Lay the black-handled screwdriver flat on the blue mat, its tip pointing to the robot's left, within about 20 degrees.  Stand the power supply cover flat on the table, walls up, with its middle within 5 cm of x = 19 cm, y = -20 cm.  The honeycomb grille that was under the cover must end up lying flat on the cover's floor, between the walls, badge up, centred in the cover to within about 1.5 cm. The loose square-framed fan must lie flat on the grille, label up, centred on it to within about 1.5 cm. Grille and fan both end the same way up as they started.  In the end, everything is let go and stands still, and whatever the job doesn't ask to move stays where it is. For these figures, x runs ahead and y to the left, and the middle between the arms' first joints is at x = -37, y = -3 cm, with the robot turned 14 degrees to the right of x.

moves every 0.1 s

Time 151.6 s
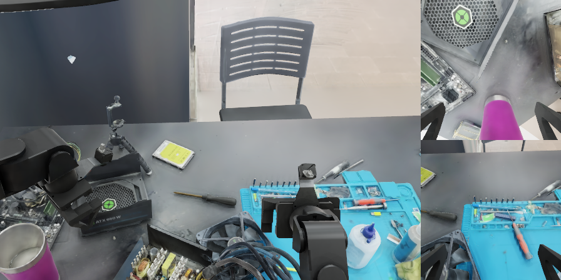C545 R547657361498559581600499504099e562671257 L438661355501600501572500430099e378595305

R496502503497495498500
R493504506495490496500 L500502499
R489504514492483493488 L500502499
R486509518489478490488
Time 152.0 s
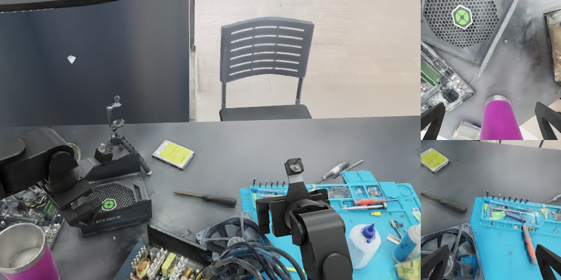C545 R542659363487566574597493524090e568668264 L438661355501600501572500430099e378595305

R485510521488475488484
R484513521486474488491
R484514522485475487486
R484514522485475488491e528462555
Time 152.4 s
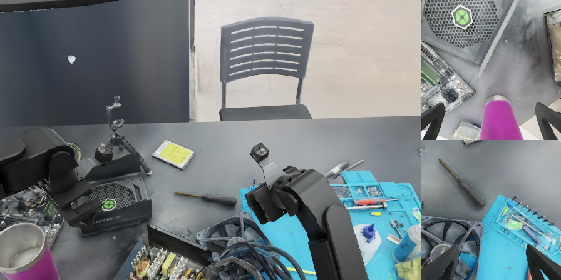C545 R532662370473581552578486561071e578658282 L438661355501600501572500430099e378595305

R483514521485474488486e526456556
R491516520485474485491
R489516519484476487486
R488516518484477488491e497452553
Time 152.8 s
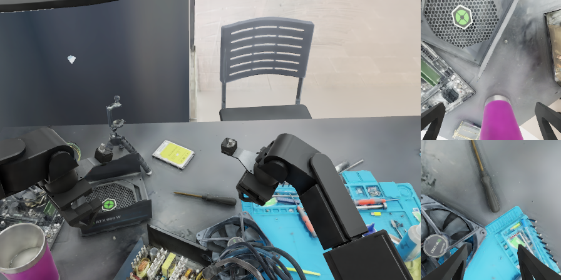C545 R525666376475594524544489589052e582642304 L438661355501600501572500430099e378595305

R479520519486481491490e487453551
R480523523489485490495
R480526517490489494494
R477526512491491495500
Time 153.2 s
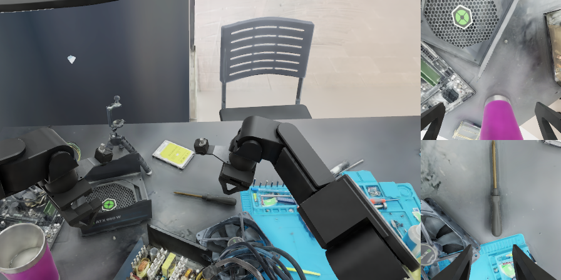C545 R516672383481598507521497598043e574627320 L438661355501600501572500430099e378595305

R490523507495496496500e483478519
R499517505497501498500e495483511
R507512501499501497500
R508509501
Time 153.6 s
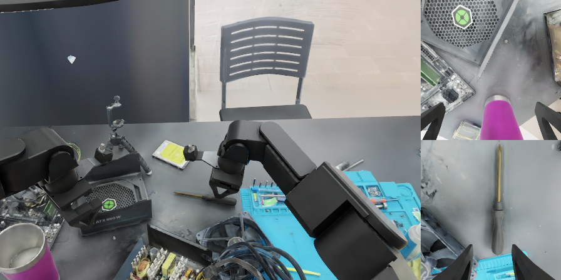C545 R512678384482598504518499598042e569623324 L438661355501600501572500430099e378595305

R506505501
R506504500e503495501
R506504500e503495501
R507501501
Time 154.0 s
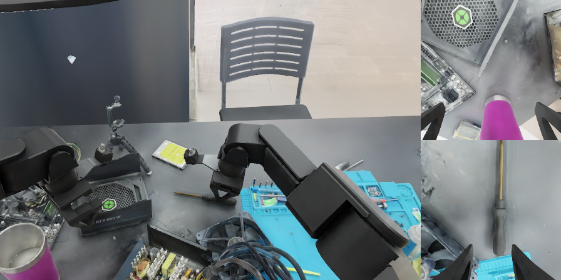C545 R513680383484599503518500598042e569622324 L438661355501600501572500430099e378595305

R504498503
R503499502
R502500501
R502500501
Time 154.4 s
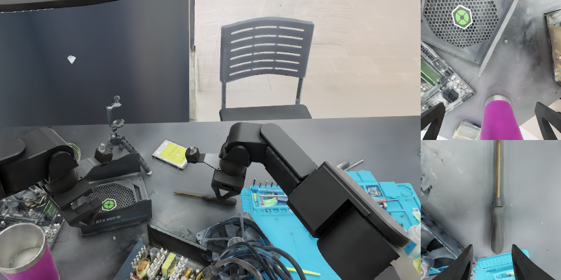C545 R514679384484599504519499598042e569622324 L438661355501600501572500430099e378595305

hold
hold
hold
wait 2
R499510503
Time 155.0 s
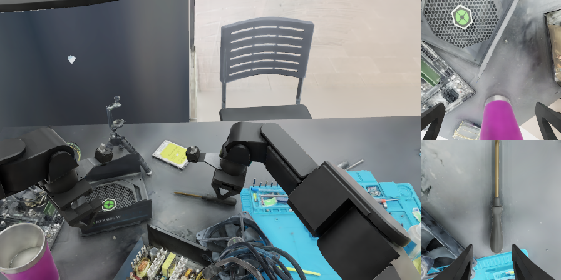C545 R513679384482598504519499598042e569621325 L438661355501600501572500430099e378595305

R497520506
R498525504
R490523500
R489520499
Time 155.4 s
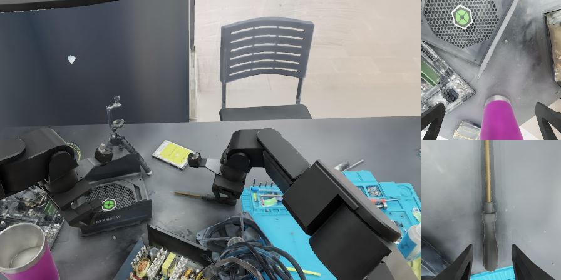C545 R514688387482598504521499598042e566621326 L438661355501600501572500430099e378595305

R492518499
R494511499499499499460
R494505499499499499460
R494500500500498499473
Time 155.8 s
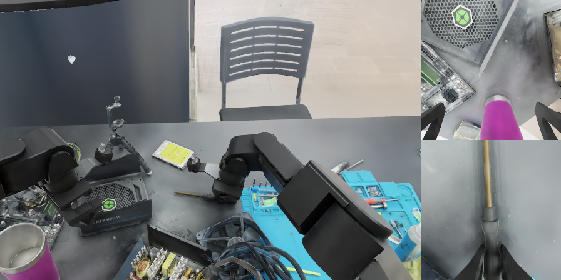C545 R514691387483598503521500598017e563621327 L438661355501600501572500430099e378595305

R493500499501498499483
R492500499501498500483
R492500498501498500483
R495488498
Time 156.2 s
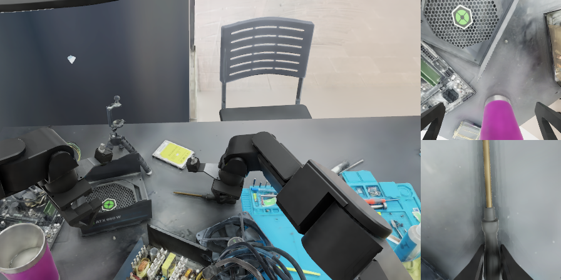C545 R514691386485599503520500598017e563621327 L438661355501600501572500430099e378595305

R497477497
R505463499501499503490
R520456500
R546468499502496501490
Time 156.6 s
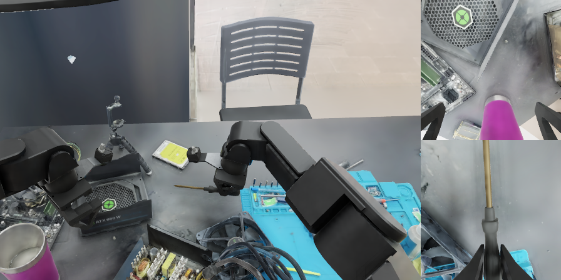C545 R516679384484599502516501599017e570620325 L438661355501600501572500430099e378595305

R561480497502491501490
R574489496501492500490
R577491496501493500490
R577493496501493499490
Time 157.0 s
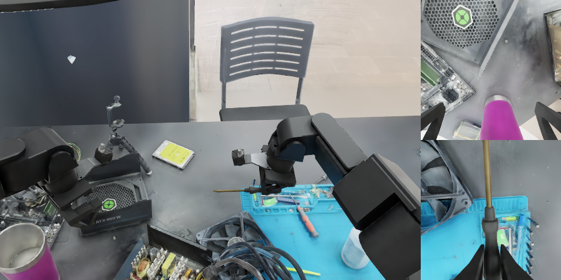C545 R542675382483599500498500600017e585614321 L438661355501600501572500430099e378595305

R576493496500493500490e532475490
R576492495500494501490e529473491
R578489495500494499490
R569492492500493500490
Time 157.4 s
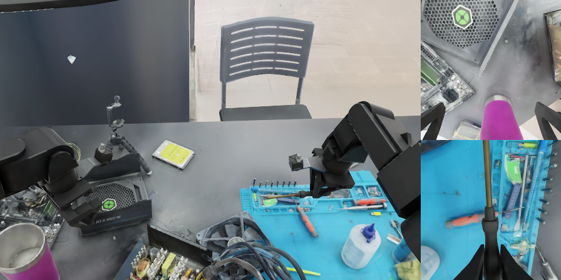C545 R570674380480598497488500599017e595603319 L438661355501600501572500430099e378595305

R567496491501489497490
R557507486500491496490
R553518481499497495490
R543525480
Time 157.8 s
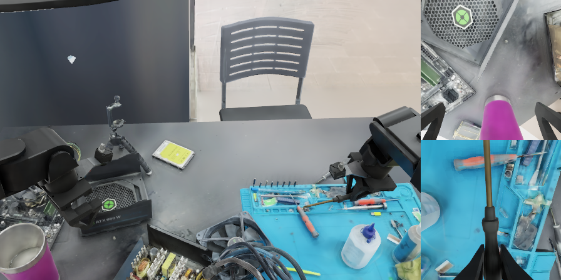C545 R590675378482598499477497597017e600592317 L438661355501600501572500430099e378595305

R540531477498500499490e508506493
R533528480e504507496
R530522483497502498490
R517517492
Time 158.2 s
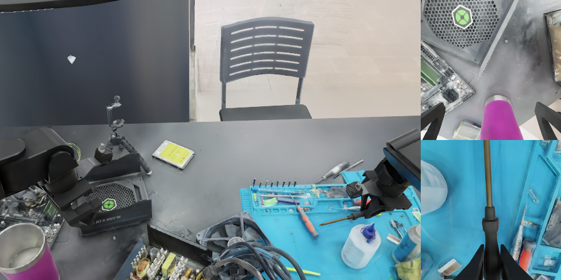C545 R599684373481598497476498597017e602593316 L438661355501600501572500430099e378595305

R511516494
R506512496
R500509497
R500506498
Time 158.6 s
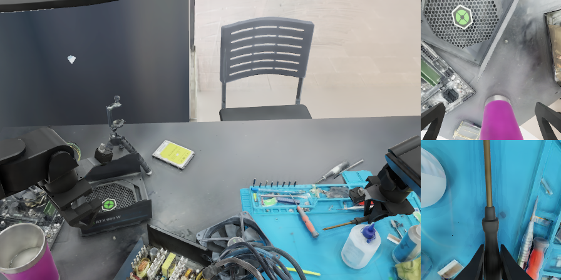C545 R601687372482598497477499597017e601595316 L438661355501600501572500430099e378595305

R501505498
R502504498
R502504498
R501504497
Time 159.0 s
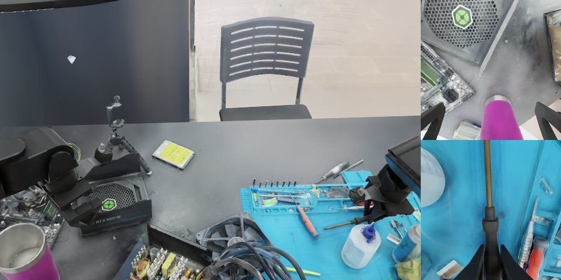C545 R602688373483598497477499597017e601596316 L438661355501600501572500430099e378595305

R501504497
R501503498
hold
hold
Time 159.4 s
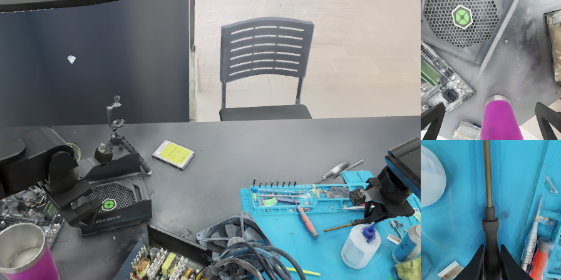C545 R602688372483598496477499597017e601596316 L438661355501600501572500430099e378595305

hold
hold
R500502500
R501504500
R501504499500500500514 Le502486504
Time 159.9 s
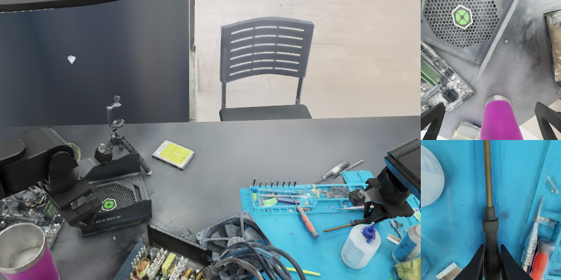C545 R602689372483598497477499597017e600597317 L438661355501600501572500430099e378595305

R501502499500500499510 Le502482505
R501487500500500500509 L497496502
R499474500 L501496502
R491460504
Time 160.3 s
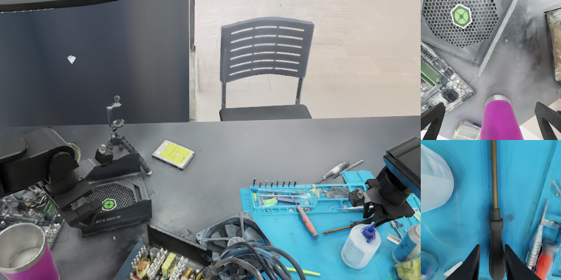C545 R602686370485599494477503597026e601595316 L438662355500600500571500430099e378591307

R486450508 Le503482505
R458460515503499503500 Le504480506
R435473518503498503500 L496498501
R419481516502495504500 L504500501501503498500
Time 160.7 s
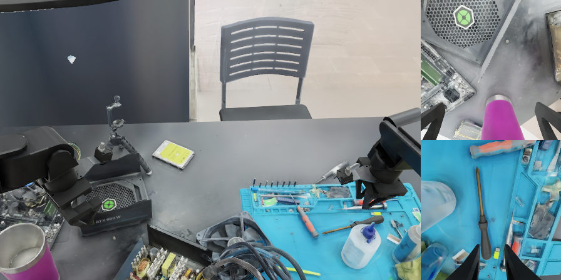C545 R589672374488599496480502598026e603591315 L438661355501600501571500430099e379587308

R411486511501493506500 L508500502501505497500
R415490501500491507500 L511499504502508496486e506487507
R420491495500490508500e484511511 L515497508504511494486e507485508
R423491492500489507505e482501514 L515496510504513494479
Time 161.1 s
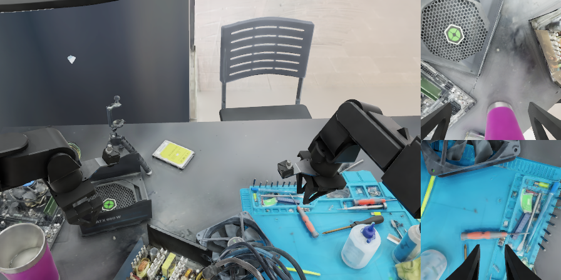C545 R556670373480598492469501595027e596598320 L443660356508600505559499420081e380586309

R433492491500488501505 L518496513504514493488
R427488493500489504505 L517498513504514493481
R427489493501488503500 L518497515505514493488
R436495492501490503500e468488520 L518499515504511494482
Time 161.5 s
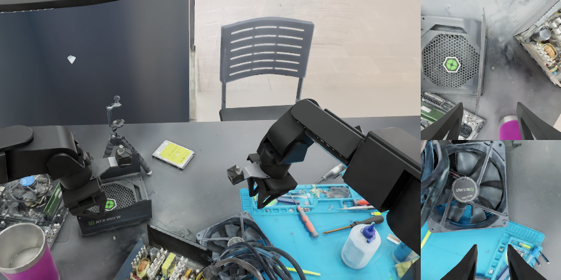C545 R528668369477597488457501590032e585598326 L449660359519598507539499408056e382586311

R446501492501492502500e470489517 L520500516503509494490
R464505493500495500500 L516503513502506495491
R470508495500497501500 L510506509501503497500
R484510497 L504509505
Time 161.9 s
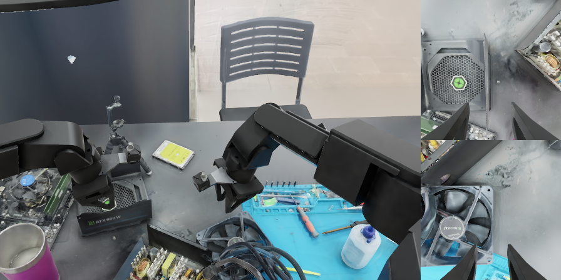C545 R513670367476596488451499587032e575597331 L454661364524597510531502405045e386586314

R495513498 L503513502
R502511499e497498502 L504512499
R501505501e497492503 L503509498
R504500501 L503505499
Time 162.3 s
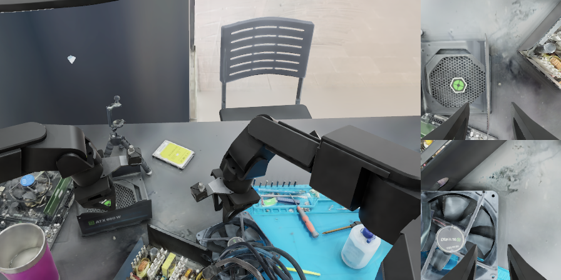C545 R513676365476596486452501588032e573598331 L454663364524597510531502405045e386588314

R500494504 L503505499
R499494503 L503505499
R499495502 L503505499
R499495502 L503504499
R499495502 L503505499
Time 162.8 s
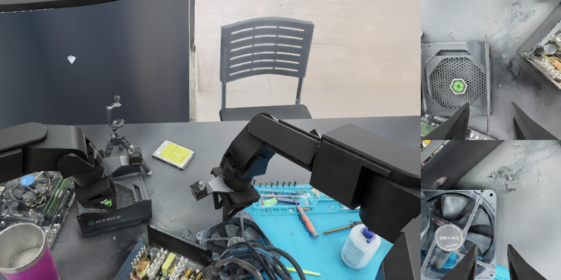C545 R513675366476596486452500588032e573597331 L455664364525596510531502405045e386588314

R499496502 L501504499
R500498501
hold
hold
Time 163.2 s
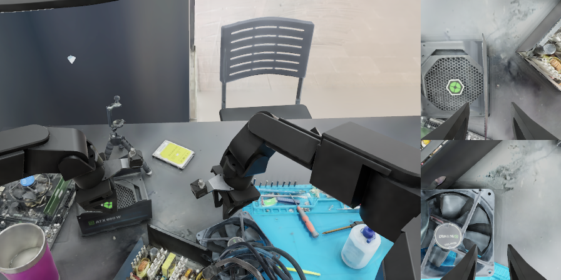C545 R513675366476596487452500588032e573597331 L455665363525597508531500405045e387588315

hold
L500498501
L501498501
R500508500 L500498501
R499516500 L500498501
R498523499
R496528497
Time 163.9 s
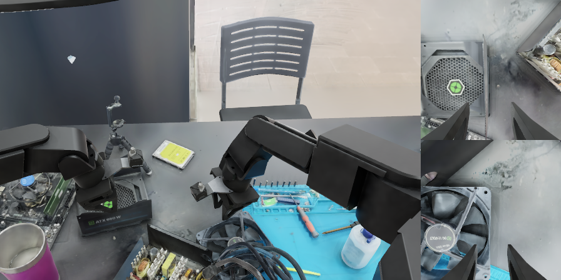C545 R512679367476596488451498587032e572598332 L455665364525596508531500405045e387588315

R498526497
R500521499e491506502
R501519500e491504502
R504519499
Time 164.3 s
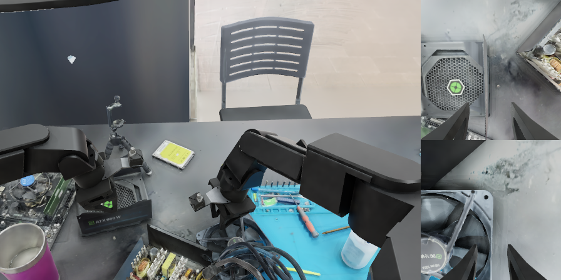C545 R512686367475596488451499587032e569601332 L455665364525596508531500405045e387588315

R501512500499501499467
R501508498499501499467
R501507497499501500482
R500506497
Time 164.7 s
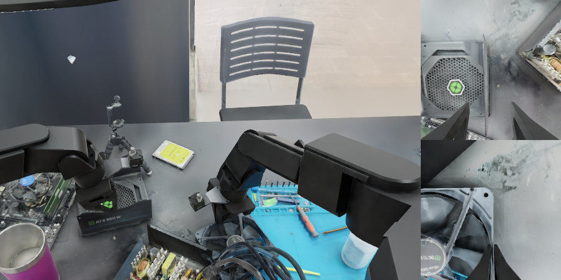C545 R512687367476596488451499587003e568601332 L455665364525596509531500405045e387588315

R501506496 L500509501
R501506496 L500517502500499500500
R498503503500501500497 L499526502500499501492
R496498510501501501497 L500532498499499501492
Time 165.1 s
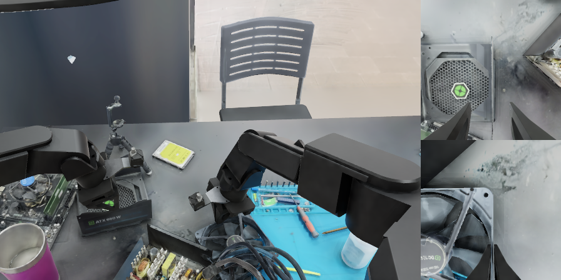C545 R511687368475596488451498587003e567601332 L455668366525596511532503405039e388589316

R492495522504502502497 L500532495497499501489
R490491532506502502497 L500526496498499501494
R490489537507503502497 L499522498499500501491
R490486540508504502497 L499521496499500500494
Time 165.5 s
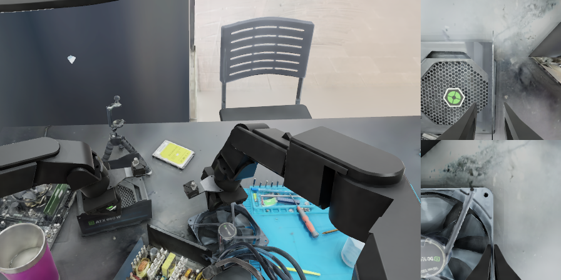C545 R507685377471595494453491588004e561600334 L455675367525596511533502406026e390593317

R500476535506508501497 L499517495499500501473
R509469530504513500497 L499512494498500501476
R517462525502518502497 L501507496499501500489
R529460522501522502497 L500507497
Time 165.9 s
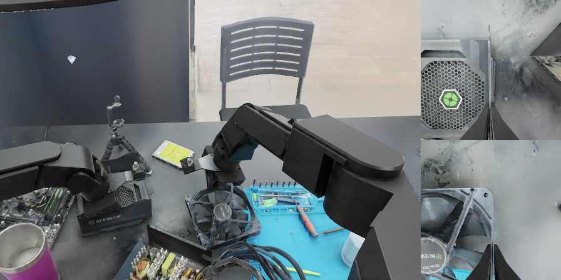C545 R508676386472596503470488595003e562597334 L455677366525596510533502406002e391594317

R539469519500526502497 L500507497
R539478515500528502497 L500507497
R536487509498527502497 L502497494
R534493503497526502497 L503486491
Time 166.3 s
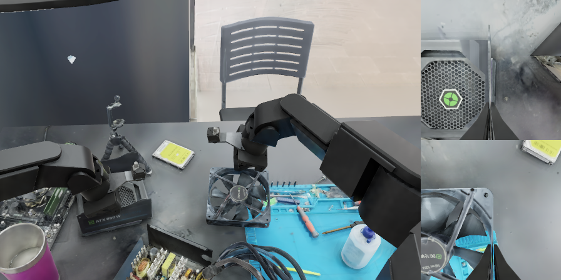C545 R522668393474596512507489599003e576598330 L455677366525596510533502406002e391594317

R536493504497527502497 L514480492499502500499
R537489505498528503497 L525475494500505498499
R535490504499528502497 L541478506502508498499
R532492500499527503497e527514480 L558482512503511497499
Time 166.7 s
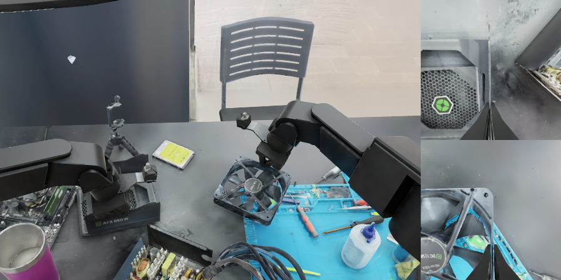C545 R540667396482596519553493585003e588602323 L464674363523597505527499404002e396593320

R528495497499526504497e525517479 L566489514502512497499
R526496497500527504497 L558492516502510498499
R527496496501527503497 L550492520503507499499
R527494496501527503497 L549492520503507499499
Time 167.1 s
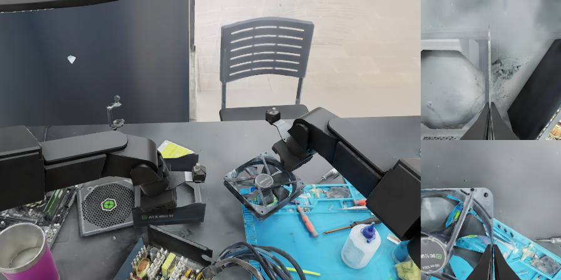C545 R550668395488596524581495559003e596607317 L485675366525597502513498401002e413595329

R528496495501527503497 L543494517502507499499
R528497496501527503497 L534498516502506500499
R526496496501524503497 L518505515503502501499
R524496497501522503497 L508511514
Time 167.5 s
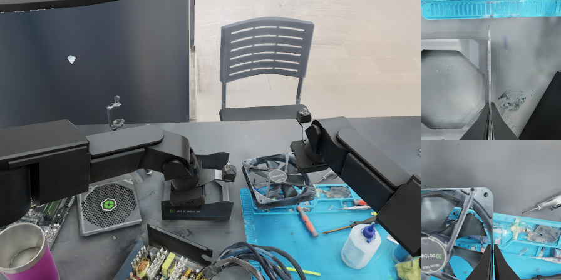C545 R564669394497596527598497518003e600611312 L500676370526597501504500400002e429596333

R518495498501517503497 L504516508501500500499
R513495499501512502497 L504519503
R506495500501505501497 L504512500
R502494501 L501506499
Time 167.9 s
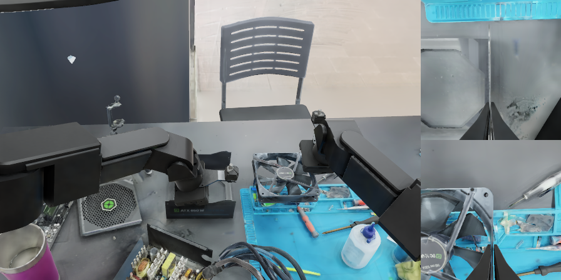C545 R568669393500596527600499504003e601612311 L502680373527596503504502400002e433598333

R502494501 L499506497
R502494501 L498506497
R502494501 L498506497
R503494501 L498506497
R503496501 L498506497
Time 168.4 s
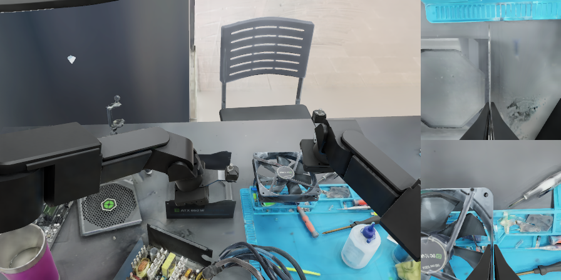C545 R568668393500596528600499504003e602612310 L502680373527596503504502400002e433598333

R501497501 L498506497
R500498501 L498506497
L498506497
L498506497
L498506497
L498506497499500500525
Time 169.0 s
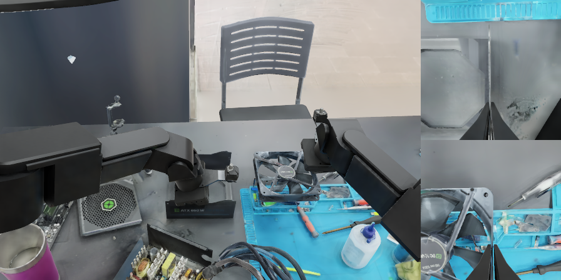C545 R568668393500596528600499504003e602612310 L502680373527596503504502400002e433598333

L498506497499500500525
L499492497499500500519
L500472501
L496456503502504498500
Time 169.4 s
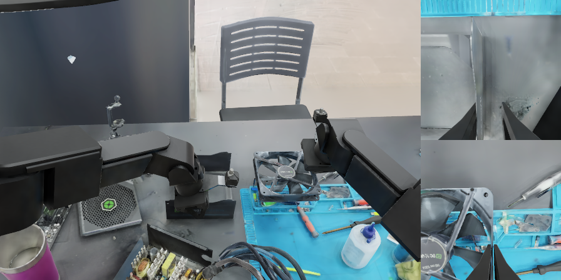C545 R568668393500596528600499504003e602612310 L501681370524597500504499400025e433599333

L488447507504507498500
L467460509506517497500
L453478506508527496500
L441490505508528497500
